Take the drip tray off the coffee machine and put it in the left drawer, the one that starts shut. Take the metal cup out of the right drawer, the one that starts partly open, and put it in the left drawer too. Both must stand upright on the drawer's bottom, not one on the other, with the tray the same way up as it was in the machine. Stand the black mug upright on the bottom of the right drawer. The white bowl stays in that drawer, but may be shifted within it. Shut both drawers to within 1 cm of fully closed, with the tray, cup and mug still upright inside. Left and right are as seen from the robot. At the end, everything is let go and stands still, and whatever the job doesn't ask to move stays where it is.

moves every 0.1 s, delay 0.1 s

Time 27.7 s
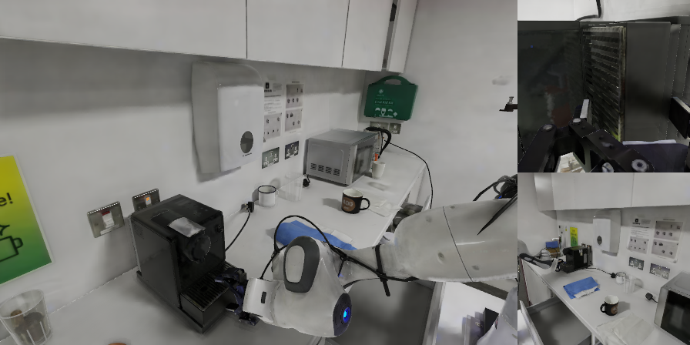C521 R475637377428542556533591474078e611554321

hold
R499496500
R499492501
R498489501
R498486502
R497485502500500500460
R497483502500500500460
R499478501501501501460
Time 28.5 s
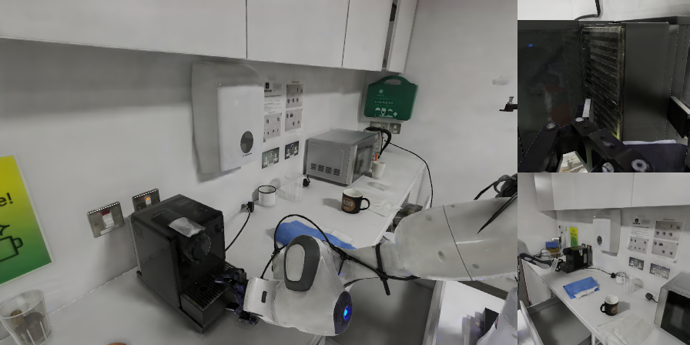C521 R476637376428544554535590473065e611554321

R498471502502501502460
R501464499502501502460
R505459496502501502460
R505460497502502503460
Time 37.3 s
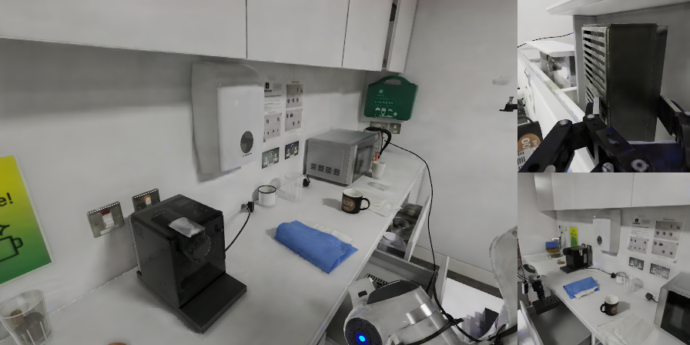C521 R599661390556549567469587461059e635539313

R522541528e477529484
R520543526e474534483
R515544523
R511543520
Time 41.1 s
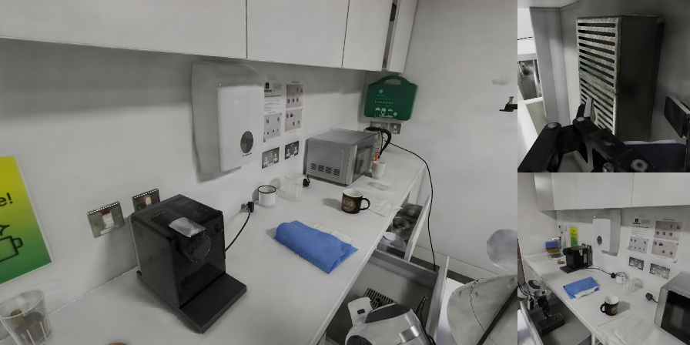C521 R604688399555550567468586462073e620558307

R504453496
R513455507499501500468
R522460515497500501468
R531467523496500502472e525462516
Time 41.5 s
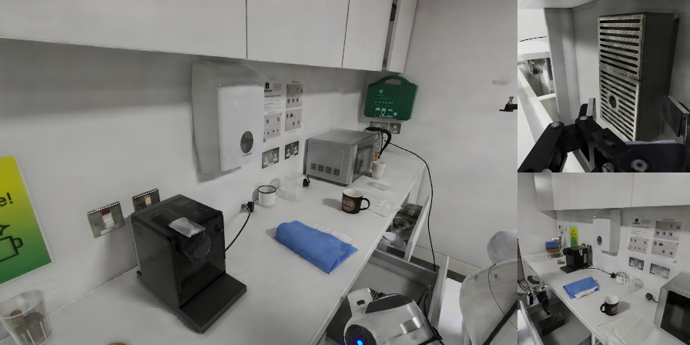C521 R604677400555551566466586462059e625552308

R535473528494500503481e523464518
R536478530494499503491
R536481530493499503500
R535483530493498504500
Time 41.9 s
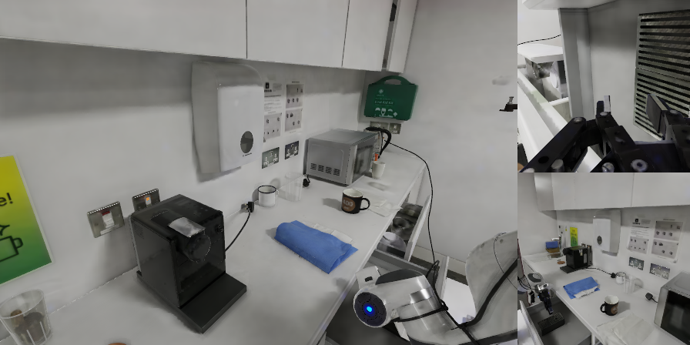C521 R612670410554555564463583459040e630544311

R535484529493498504500
R535485528493498504500
R535486527493499504500
R534487527493499504500
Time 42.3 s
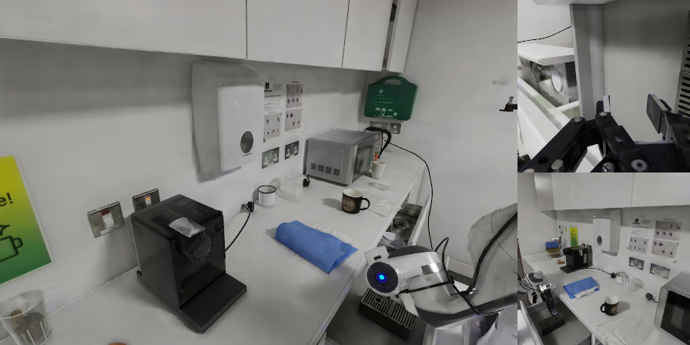C521 R621664421551561561459579455041e633539315

R533487528493499504500
R533488528493498503500
R532488528493498503500
R532488528493498503500
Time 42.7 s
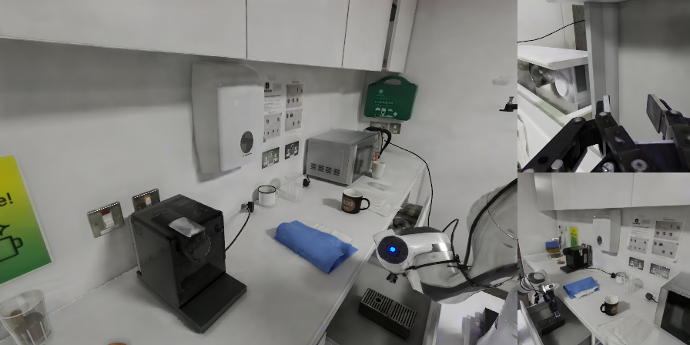C521 R630659431548566557455575451041e634535319

R532488529493499504500
R532488531493499504500
R533489531493499504500
R532490531493499504500
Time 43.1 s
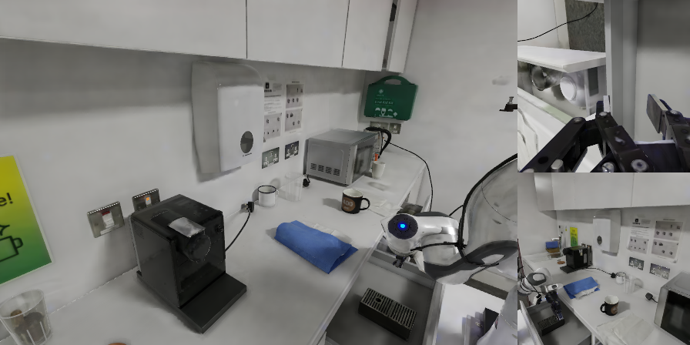C521 R639654441545571554452570447041e634533324

R531492531492499504500e504480541
R530494531492499505500e507477547
R528496531491499506500
R525499533491499508500
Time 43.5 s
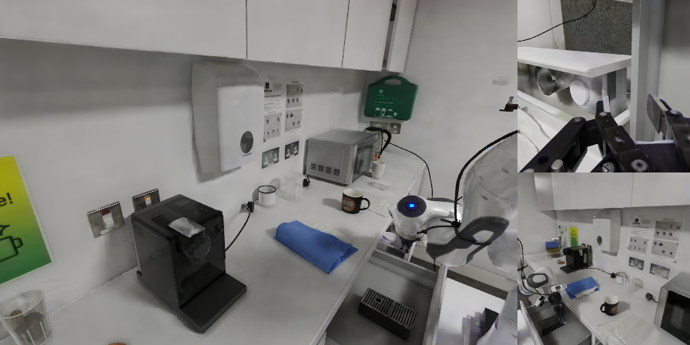C521 R648650451542575551450566444041e634529334

R523500534490498508500
R522502535490498509500
R522504536490498510500
R520507537489498511500
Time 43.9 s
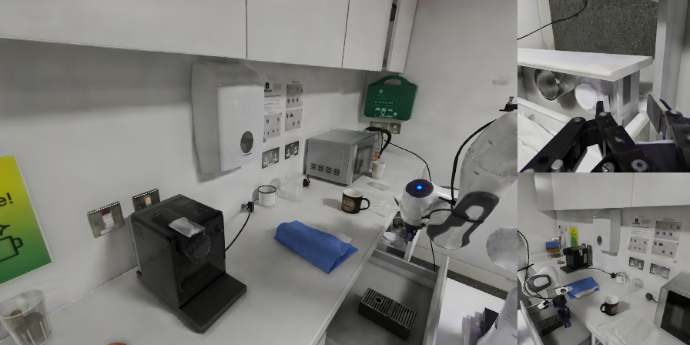C521 R657648461536581545446558439041e639523348

R520510538489498512500
R518512539488497513500
R518515539488497514500
R518517540488497514500
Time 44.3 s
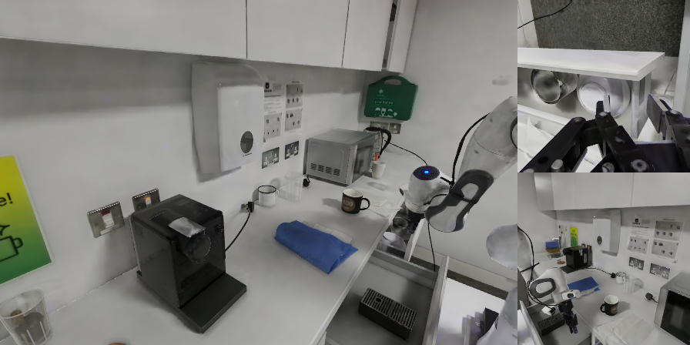C521 R664648473527588539441547434041e651519364

R518520539487498513500
R518521540486498513500
R517522540486498514500
R516521540486498515500
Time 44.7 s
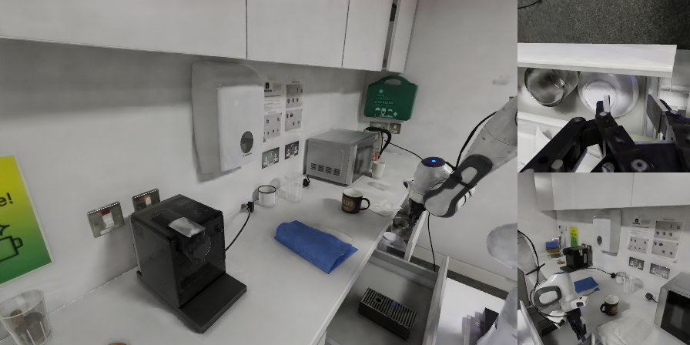C521 R671650485516594531437534430041e669519378

R516521540486498515500
R516521540487498514500e557527547
R516521541487497514500e554531546
R516524539488497513500
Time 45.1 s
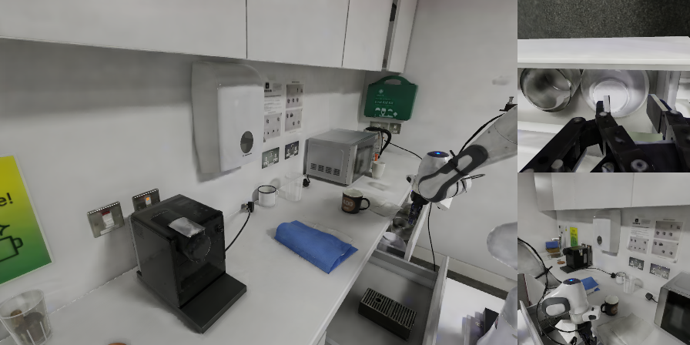C521 R678653497503598522435518427041e685524390

R515526537489497512500
R515530535490498510500
R515532532491498508500
R508527522493498505500
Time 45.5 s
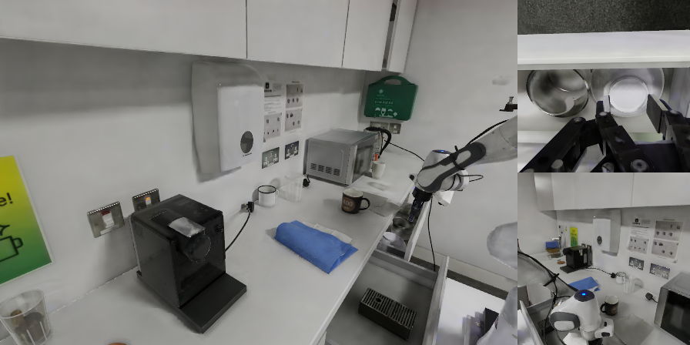C521 R685659508492599514434505425041e698533400

R507527518494498503500
R508526514495498501500
R510524512496498499500
R509521509496498499500
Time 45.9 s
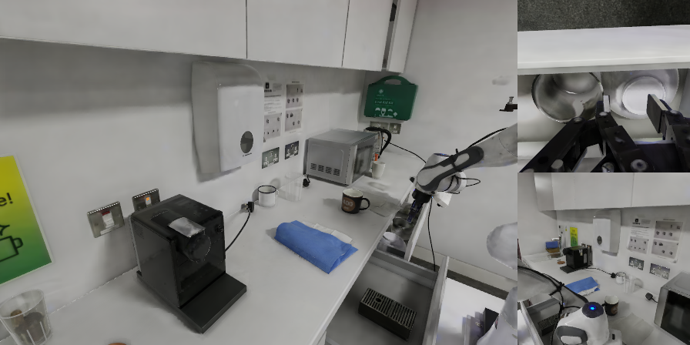C521 R687664513488598513434502425041e703539405

R509520507496498498500
R508519505496498497500
R508518504497498497500
R507517503497498497500
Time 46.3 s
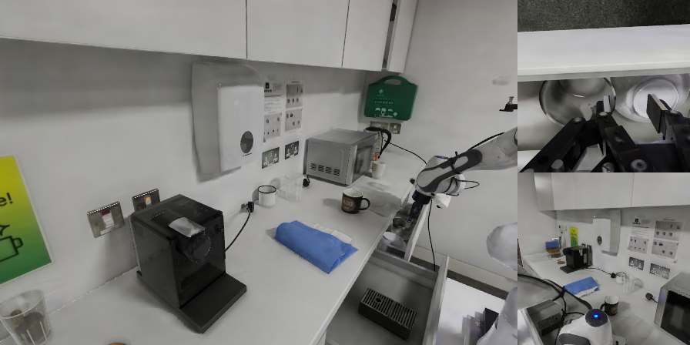C521 R690668516487598513434501425041e705543408

R507516502497498497500
R507515502497498497500
R506515502497498496500
R505514500497497496500
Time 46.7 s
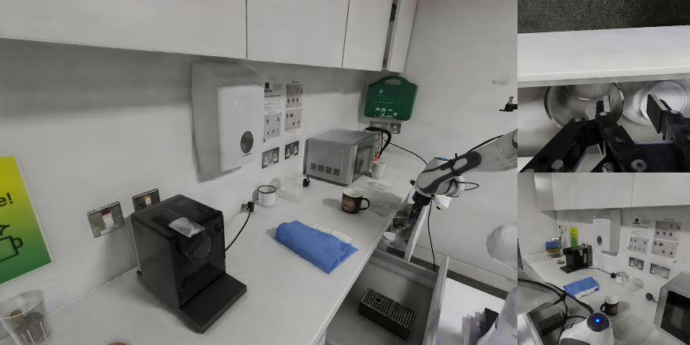C521 R691670518487598513434501425041e706545410

R503512498497497496500
R502510497497498497500
R502509496497498497500
R502508496497498497500
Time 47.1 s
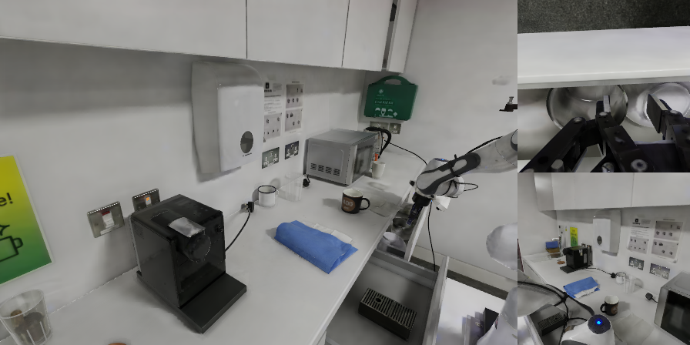C521 R691671518487598513434501425041e706546411

R502508496497498497500
R502507497497498497500
R501505498498499498500
R501502499
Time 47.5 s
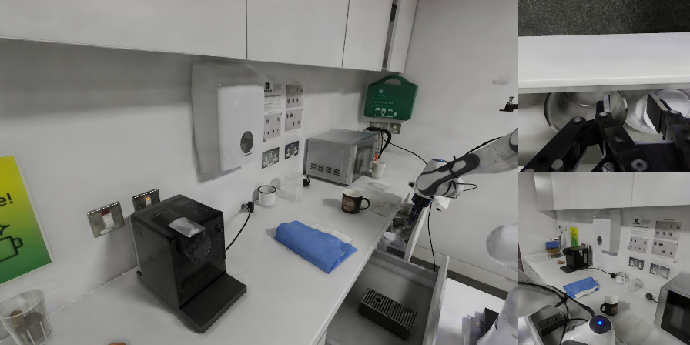C521 R692673517489599510436501423041e706547411

hold
hold
hold
hold
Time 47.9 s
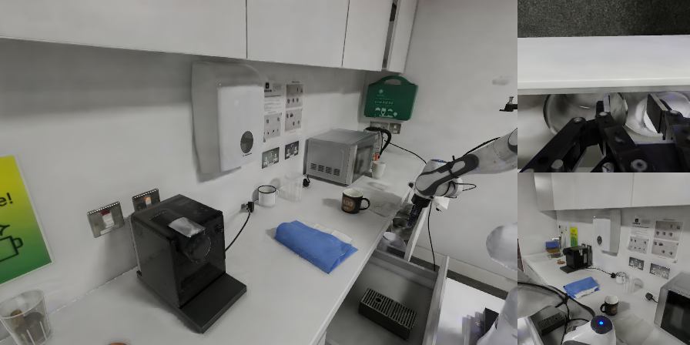C521 R692673517489599510436501423041e705547412

hold
R503499496
R507499493
R510499490499501499500
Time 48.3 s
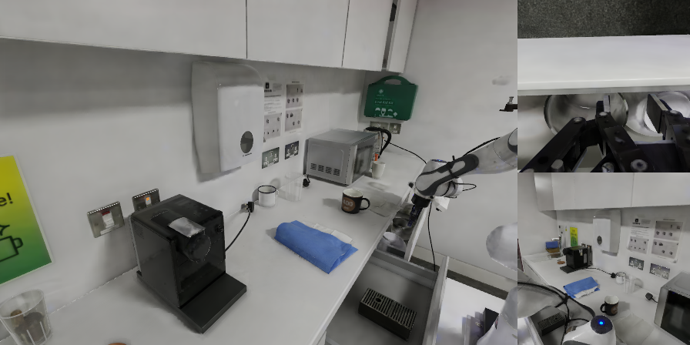C521 R693673517490599510435501424041e706547412

R513499487
R517498482498500498500
R521497477498500497500
R528497470497499496500
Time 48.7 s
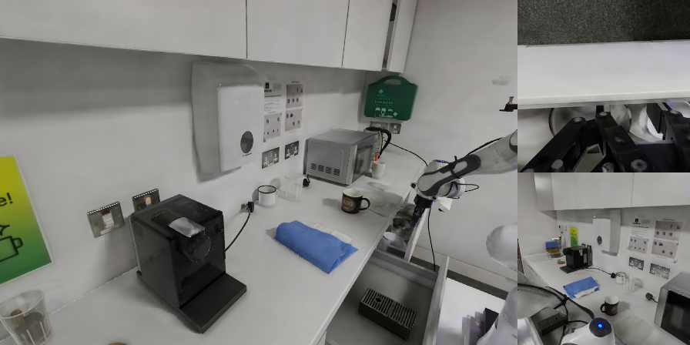C521 R695673516490599509434500425041e706547411

R536497464495499494500
R542497458494499493500
R545496455493499492500
R542496458494499492500
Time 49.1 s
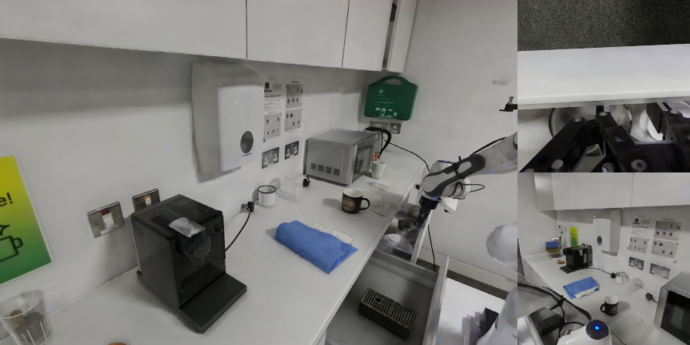C521 R703673510494600505434500425041e707545408

R537495462495499493500
R517494477496498495500
R500493489497498497500
R488492499499498498500
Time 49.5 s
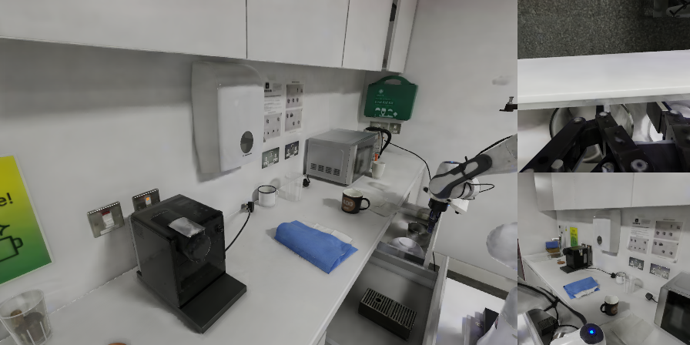C521 R710673504499600501434500425041e706543406

R485493502
R485494504
R488494504
R491494504
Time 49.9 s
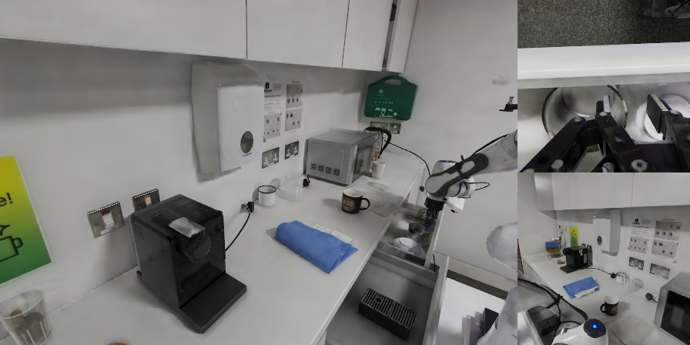C521 R705673506500600501435500424041e705542407

R492495504
R493496504
R492496504
R492497505
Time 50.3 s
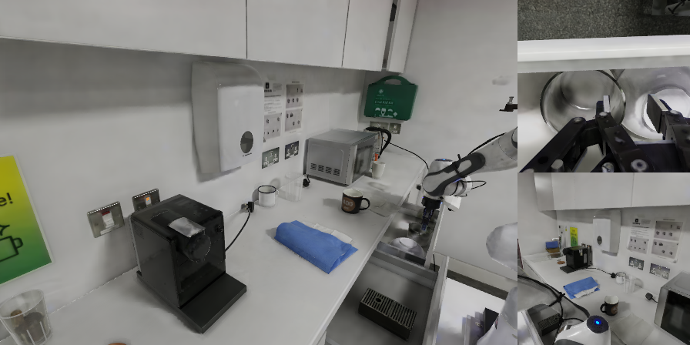C521 R703672507500600501435501424041e703542408

R494498503
R496499502
R498500500
hold
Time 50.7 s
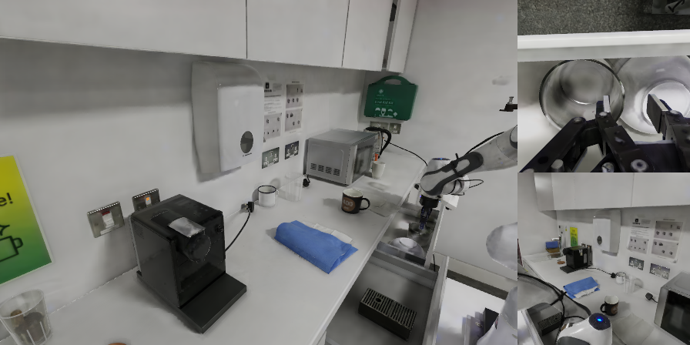C521 R702671508500600501435501424041e703542409

hold
R498508502501499499500
R496517504503499497500
R495523505503499497500
R494527506504499498500
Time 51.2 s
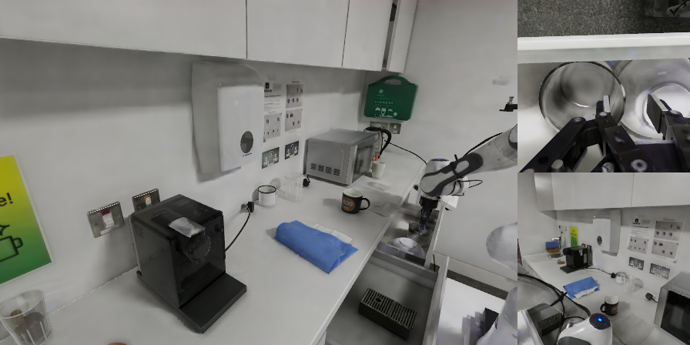C521 R702674508504600501435503424041e703543410

R494527506504500500500
R497526506504500501500
R498525505503500501500
R499525506503500501500
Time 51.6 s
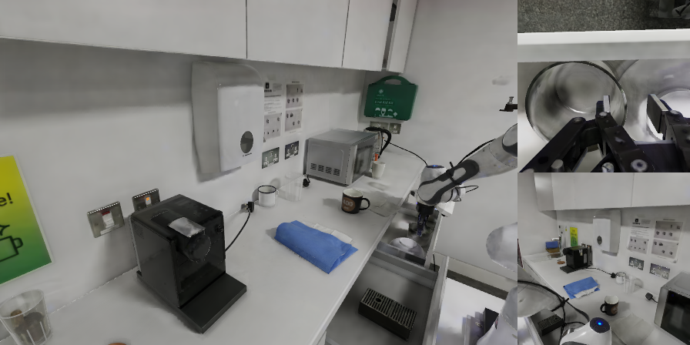C521 R701681508505600501435504424041e703547413

R498518507503500501500
R497511507503500501500
R497505507503500501460
R497501507504500501460
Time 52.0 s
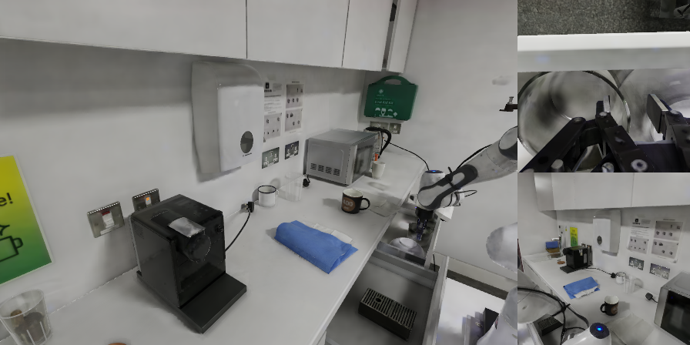C521 R701686508505600501435504424037e703549415

R498500506504500501463
R498501505503500501473
R498502502502500501482
R498502501501500501492
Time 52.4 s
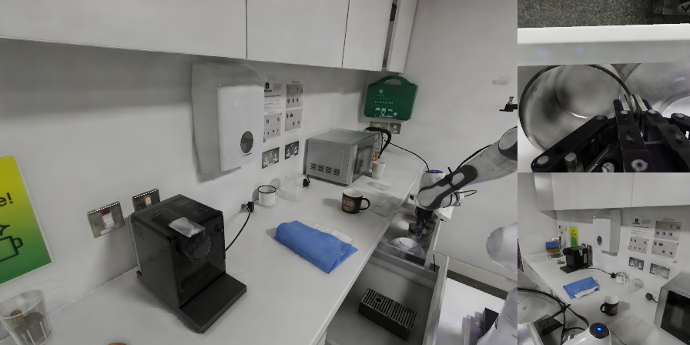C521 R701685510504600504435506424006e703549415

R498503498500500501495
R499503497500500501495
R499503497500500501495
R499503497
R499503497
R499503497
R499503497
R498491497
R496479497
R495465498
R494451498
